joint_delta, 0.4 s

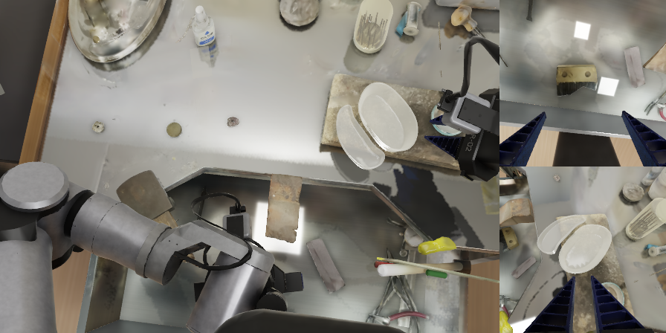R joints -38 -66 11 -104 -93 78 -137, 428 -203 107, 26 59 -77, 96 -23 14, 23. L joints -62 36 -79 -132 51 92 -31, 183 38 -75, 10 -5 -99, 22 -97 7, 103. Camera 154 12 861, 24 6 -97, 12 -99 -3

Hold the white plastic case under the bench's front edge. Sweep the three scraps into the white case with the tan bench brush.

R538502487444507471478499 L541522473592486412573500
